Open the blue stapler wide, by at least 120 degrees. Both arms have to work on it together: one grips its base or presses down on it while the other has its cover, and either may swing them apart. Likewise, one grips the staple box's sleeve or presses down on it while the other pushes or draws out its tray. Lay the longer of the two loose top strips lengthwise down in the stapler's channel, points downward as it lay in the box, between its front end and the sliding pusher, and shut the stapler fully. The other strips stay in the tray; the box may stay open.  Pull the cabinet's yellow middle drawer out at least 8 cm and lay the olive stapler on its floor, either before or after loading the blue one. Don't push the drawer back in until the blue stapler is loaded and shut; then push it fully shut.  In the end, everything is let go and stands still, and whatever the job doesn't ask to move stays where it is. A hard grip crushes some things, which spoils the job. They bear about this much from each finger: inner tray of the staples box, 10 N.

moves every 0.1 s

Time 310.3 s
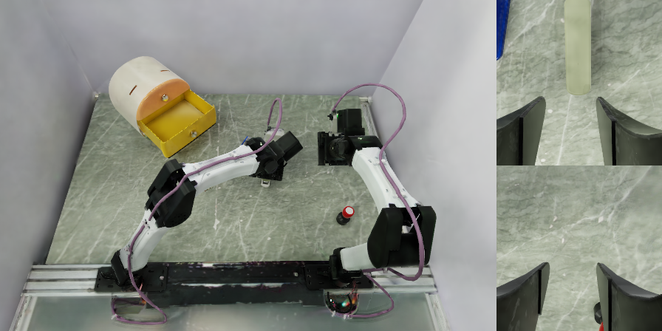C558 R573704384498583555600499506048 L524718379505583555599503487050

L502526522501498499500
L503529525
L504519519
L506513515502499498500
L508509512502500497500
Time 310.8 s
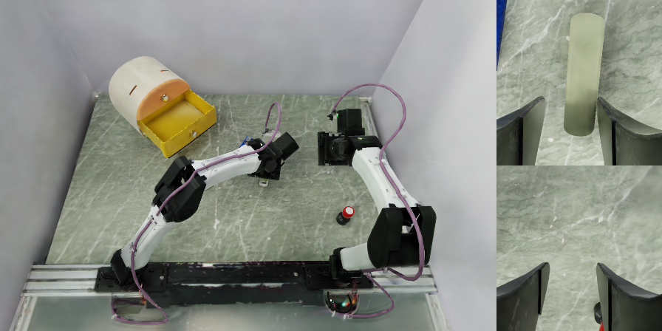C558 R573704384498583555600499506048 L523728385502584554599505489050

L508507510503500497500
L505510509502500497500
L504510508
L503511507
L501514506
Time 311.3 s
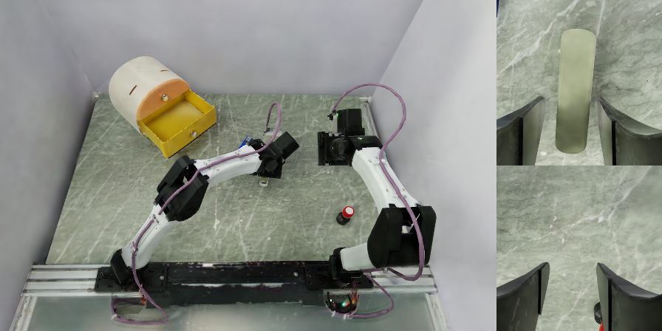C558 R573704384498583555600499506048 L525730388504583555599503489050

L500514503
L499514502
L499514501
L498515500
L496515499
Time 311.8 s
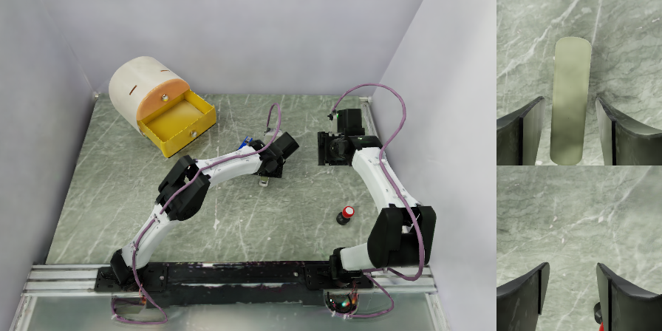C558 R573704384498583555600499506048 L526732389505583556599501489050

L495515498
L495513498
L495512498
L495512497
L495512497
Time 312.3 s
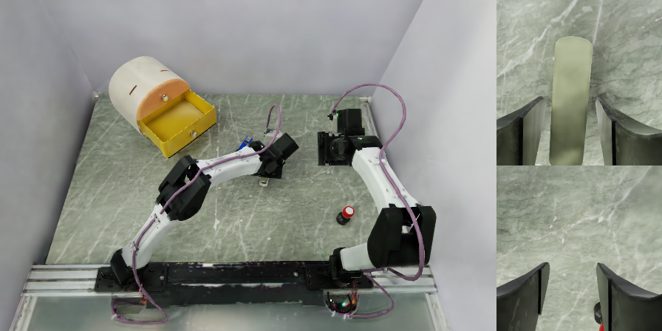C558 R573704384498583555600499506048 L525733389505583556599502489050

L495510498
L498505500
hold
L499502499
L499502498
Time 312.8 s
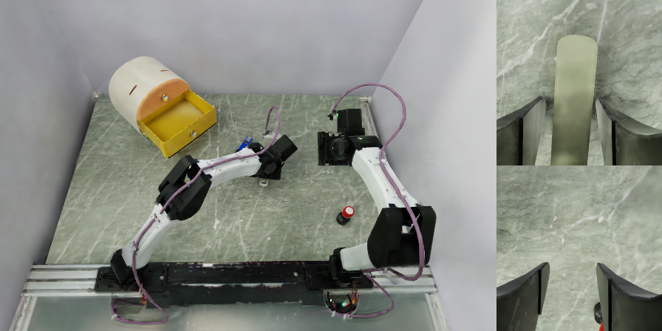C558 R573704384498583555600499506048 L525735389505583556599502489050

L498502498
L498502498
L498502498
L498501498
L498501498
L498501498
L498501498
L498501498499500501491
L498501498499500501491
L498501498499500501482
L498501498499500501482
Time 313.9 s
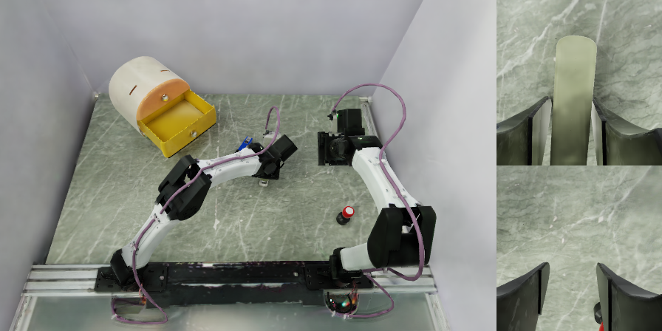C558 R573704384498583555600499506048 L525735389505583556599501489035

L498501498499500501482
L498501498499500502482
L498501498499500501491
L498501499499500501491
L498487499500500501491
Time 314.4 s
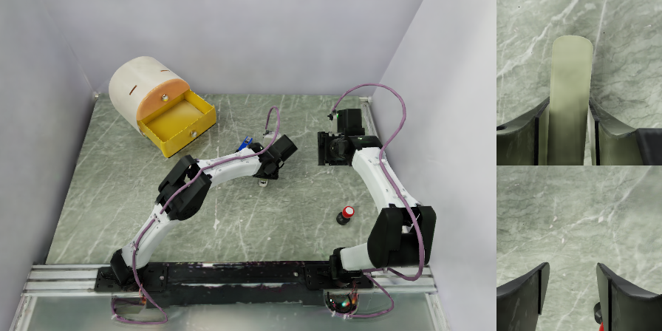C558 R573704384498583555600499506048 L525735389505583556599501489031

L498472499
L493454498500501501490
L491436499501503500490
L490417503503505496490
L497419508506504492490
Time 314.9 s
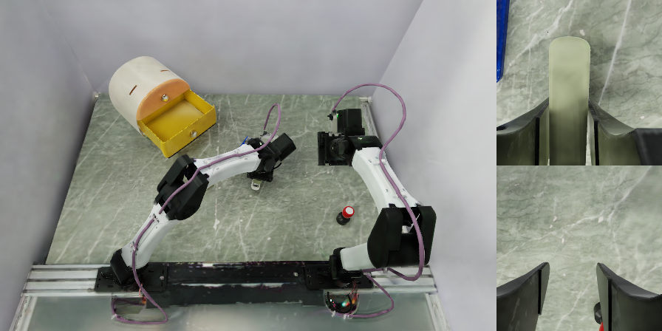C558 R573704384498583555600499506048 L518733384497588548598511486030

L505426513509503489490
L504420512510504488490
L499414509509506489490
L501422509509505489490
L506429513510503488490
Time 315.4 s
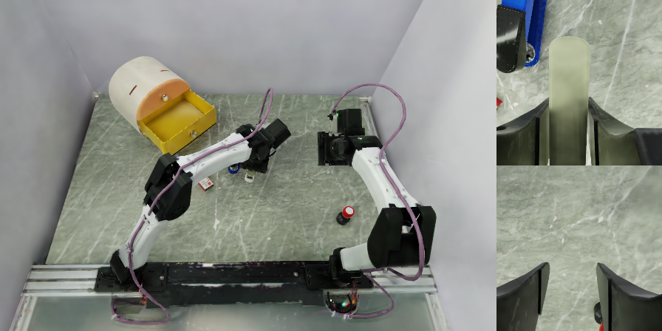C558 R573704384498583555600499506048 L513716384499588547598511482030

L502423512510504488490
L497416508509506489490
L497423508509505489490
L492411507510505488490
L497425507510504488490
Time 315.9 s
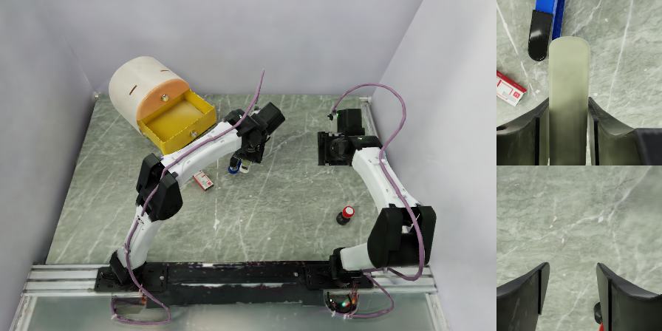C558 R573704384498583555600499506048 L508702384503588547597509477030

L489421507509507489490
L480419507509509490490
L483428507509508490490
L478431510510510489490
L475438509510512489490
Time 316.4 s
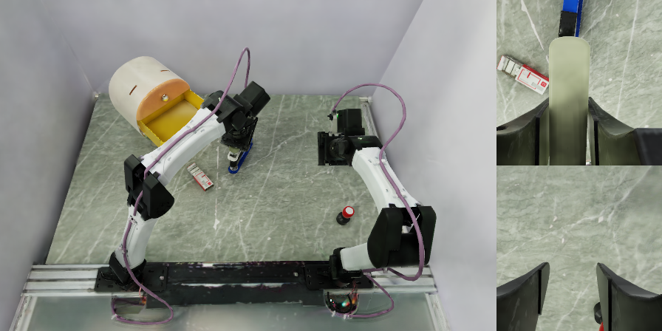C558 R573704384498583555600499506048 L500688385508589546595507470030

L473442510509514490490
L467451514509515491490
L465460515509517492490
L466468515508518492490
L469469519510519491490
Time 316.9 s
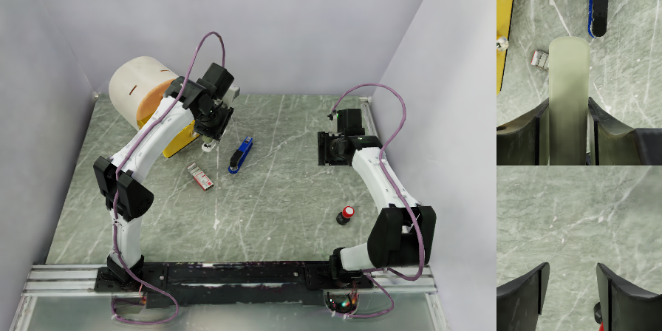C558 R573704384498583555600499506048 L481682387515590541590504458030

L472468523512520490490
L474470525513521490490
L475471527513521490490
L475473530514521490490
L476475531514521491490
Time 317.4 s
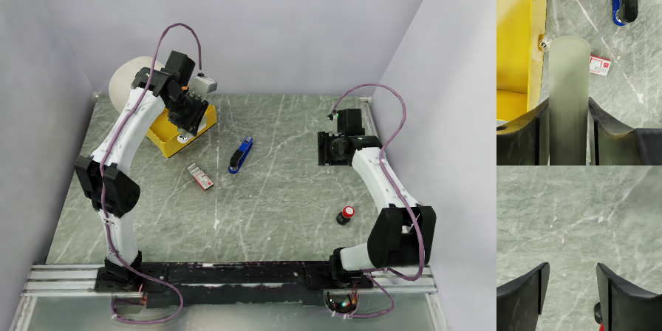C558 R573704384498583555600499506048 L465682393525590536582499443030

L478479534513521491490
L481483537512520492490
L485486540512519493490
L493486532511516494490
L496485525511513494490
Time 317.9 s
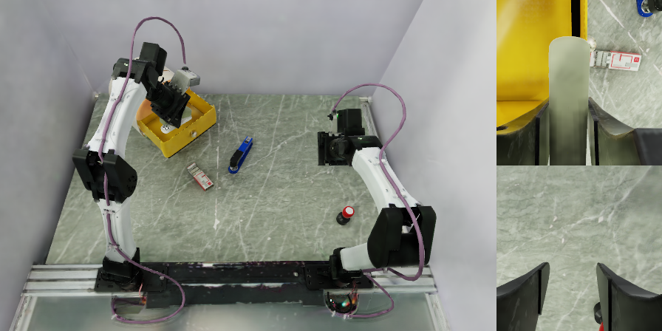C558 R573704384498583555600499506048 L452685403534589531572497431030

L497483520512511494490
L496482520512509494490
L497483521512507494490
L497484521511506494490
L500483520511505494490
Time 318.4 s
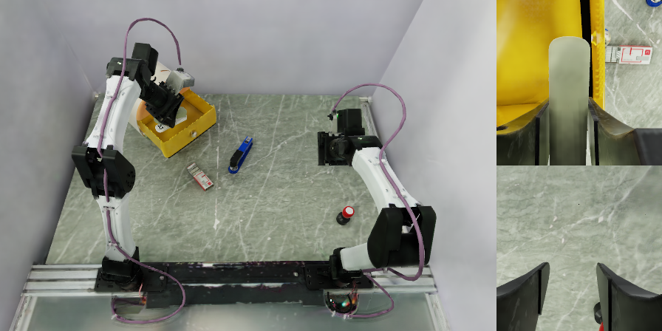C558 R573704384498583555600499506048 L448687404536589529568496427030

L502481519512505494490
L502480519512504495490
L502480519512504495490
L502481519512504495490
L503480519512503495490
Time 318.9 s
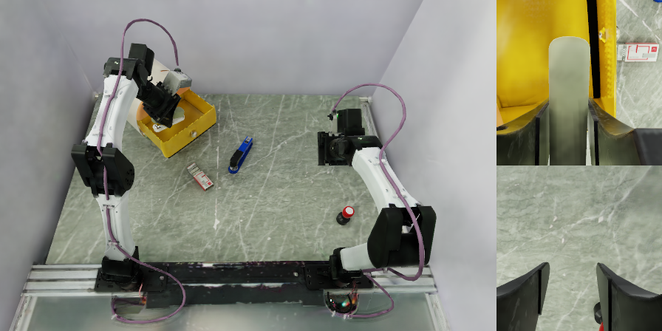C558 R573704384498583555600499506048 L446688406538588528566496425030

L505479517512503495490
L507478517512503494490
L508478516511503494490
L508478516511502494490
L508478516511502495490
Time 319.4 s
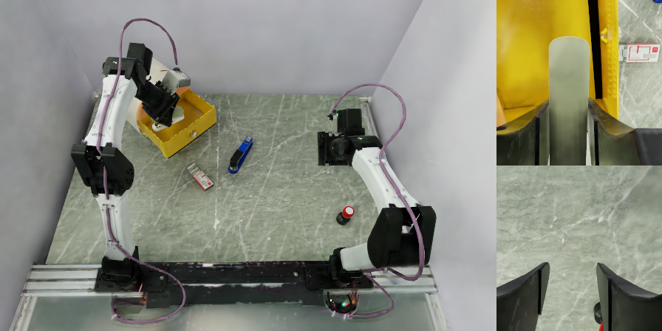C558 R573704384498583555600499506048 L446688407539587529565496424030

L507480515511502496490
L505485512509501497490
L503491508506501498490
L501493504503500499490
L500494500
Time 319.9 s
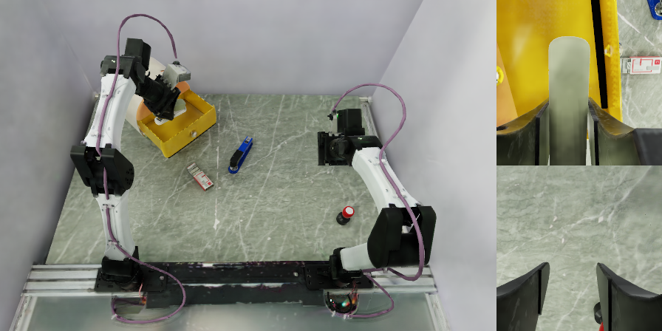C558 R573704384498583555600499506048 L447684410543583535564500423030

L499495499
L499499498
L499500498
L499500498
L499500498
L499500498
L499500498
L499500498
L499500498
L499500498
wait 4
L500505499
L500512499
L501522499
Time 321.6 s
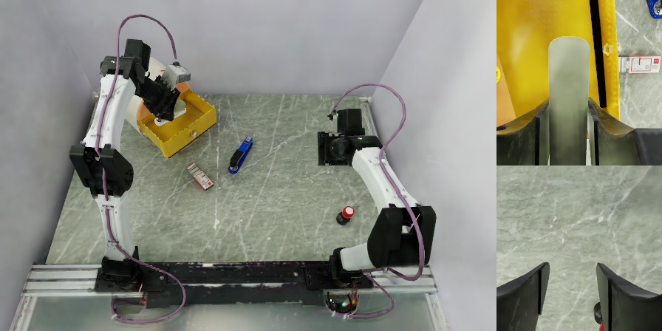C558 R573704384498583555600499506048 L447685409543584534564499423030

L501527502
L501530506503500500490
L501531509504500500490
L501532510505500500490
L500529510505500500490
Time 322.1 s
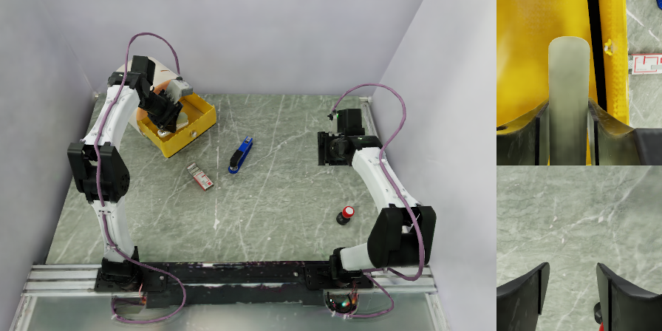C558 R573704384498583555600499506048 L447698407543585531564496423029

L500521510506500500490
L500516510506500500490
L500513509505500500490
L500512507504500500490
L500513505503500500490
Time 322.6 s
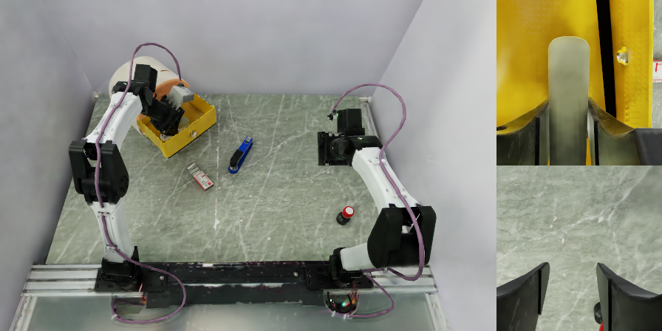C558 R573704384498583555600499506048 L447705409543584534564498423029

L500510503
L499510502
L500509503
L499511502
L500512501
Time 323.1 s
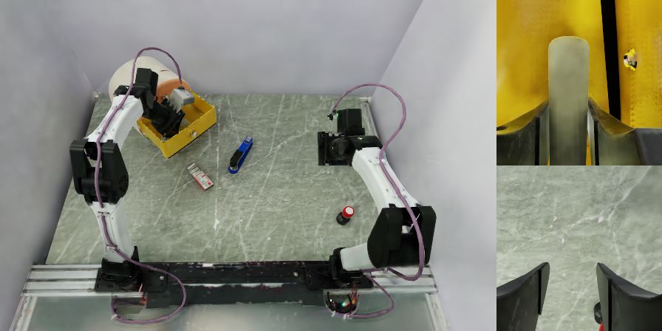C558 R573704384498583555600499506048 L447708409543584534564498423029

L500510501
L500506501
L500503502
L500502502
L500502501
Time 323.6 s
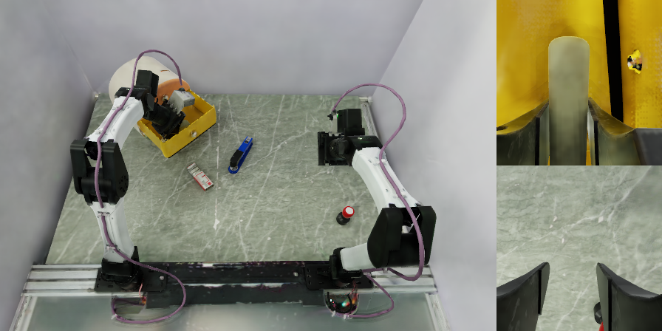C558 R573704384498583555600499506048 L447709410543583535564499423029

L500503500
L500502500
hold
L500502500
hold
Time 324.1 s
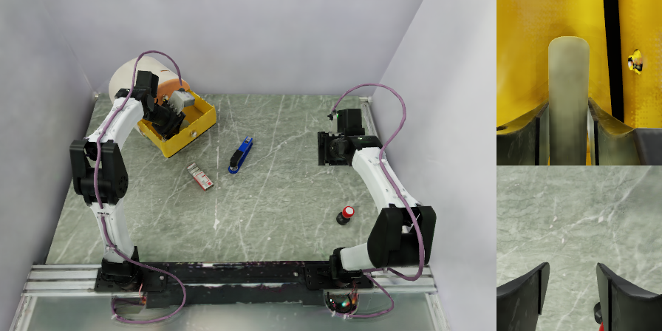C558 R573704384498583555600499506048 L447709410543583535564500423029

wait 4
L500503500
L500504500
L499505500
L500506500
L500506500500500501514
L500506500499500501512
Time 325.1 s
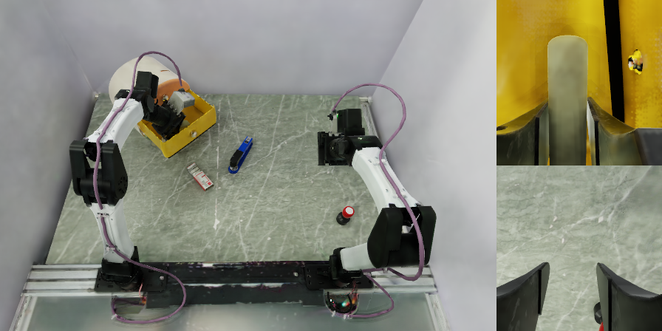C558 R573704384498583555600499506048 L447710410543583536564501423035

L499505500499500501510
L499505498
L500505498
L500504498
L500498498
L499492498
L499486498
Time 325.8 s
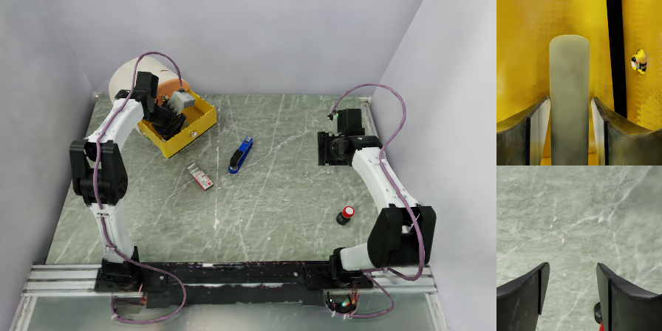C558 R573704384498583555600499506048 L447710410542583536564501423041

L499480499
L500468501
L501460502
L501455500
L500456498
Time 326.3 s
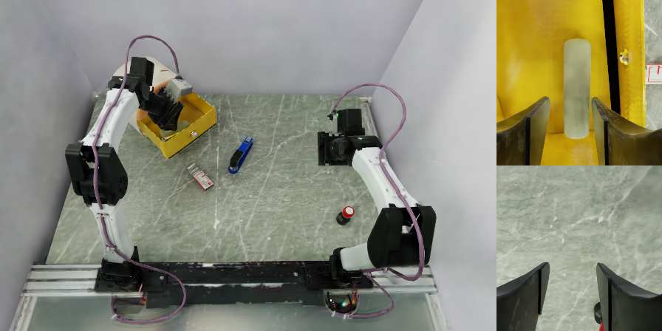C558 R573704384498583555600499506048 L447695411542581540564504423041

L501460493496497499500
L503463490495494499500
L508477483496488498491
L514489481498482497491
L519499478500478496482
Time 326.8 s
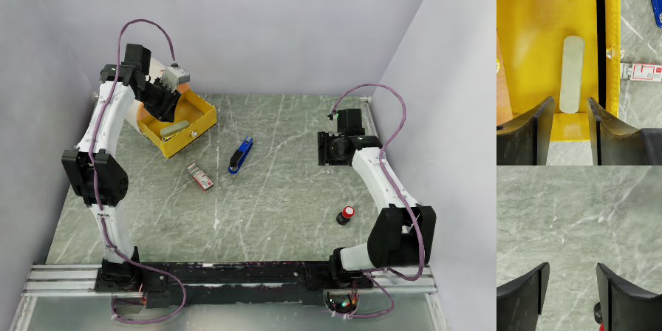C558 R573704384498583555600499506048 L448686407539582541571502430031

L520492482505475495482
L519483492511473494482
L517482498513471494487
L517487499513471494489
L517492498512470494492
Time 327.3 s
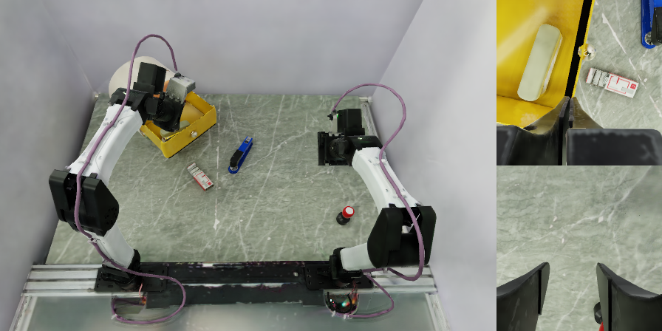C558 R573704384498583555600499506048 L455685398528578555587504451001

L516496498512470494500
L515498498513470494500
L513507499513470494500
L512514499513469494500
L505523506512474494500
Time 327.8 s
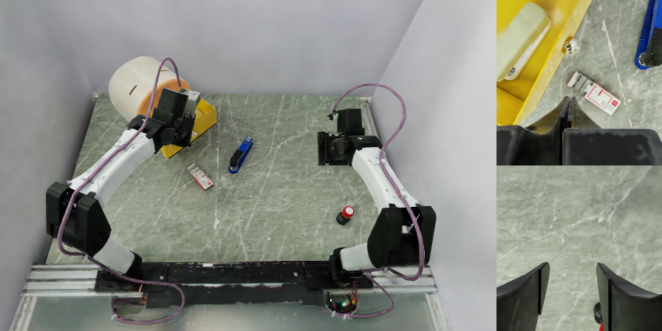C558 R573704384498583555600499506048 L462693392511574567597505478000

L498527515511479495500
L492526520511484495500
L491510525511488495500
L489499527510490496500
L486492530510491497500
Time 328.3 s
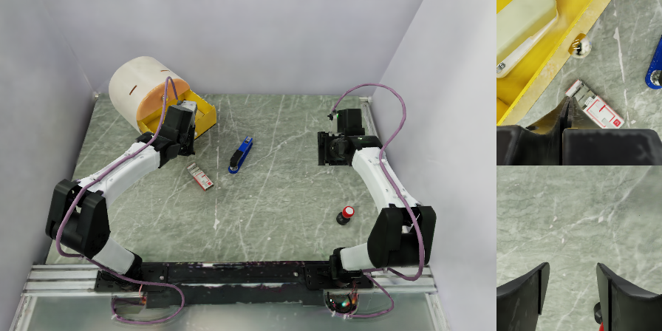C558 R573704384498583555600499506048 L459702395504569573600503491000

L485494528508492498500
L480497531509490499500
L475499534511487500500
L469498539515482500500
L464499542517479501500
